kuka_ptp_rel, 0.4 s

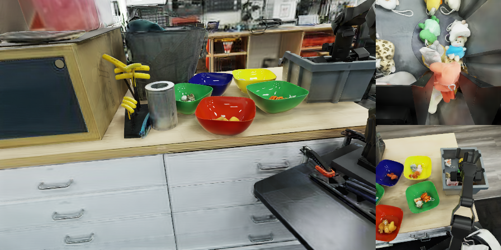R joints -40 129 114 -55 9 -11, 380 -358 101, 17 -33 -93, -53 -82 20, 35. Camera -187 581 387, 81 -33 -48, -41 -91 -6

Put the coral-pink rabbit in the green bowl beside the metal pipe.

PTP_REL {A1 0.25, A2 -6.48, A3 6.91, A4 -10.09, A5 -6.96, A6 -0.40}
GRIP(30.7)
